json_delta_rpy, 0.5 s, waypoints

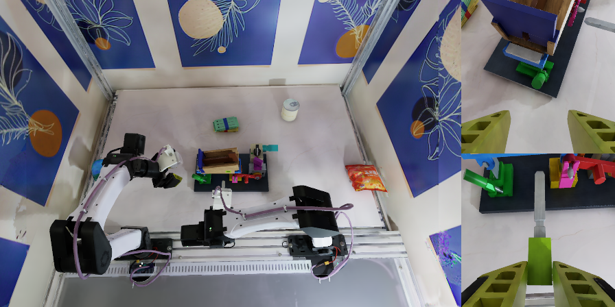R 106 26 104, 66 -1 -75, -7 -100 -4, 19. L 235 184 136, 23 -64 -74, -94 -35 1, 50. Camera -169 -15 949, 51 1 -86, -2 -100 -2

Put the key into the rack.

{"right": {"position": {"x": 14.0, "y": -20.7, "z": 16.3}, "rotation": {"roll": -1.8, "pitch": -2.8, "yaw": 0.3}, "grip": 0.00}, "left": {"position": {"x": -5.6, "y": -20.1, "z": -4.5}, "rotation": {"roll": -3.0, "pitch": -1.4, "yaw": -6.0}, "grip": 0.55}}
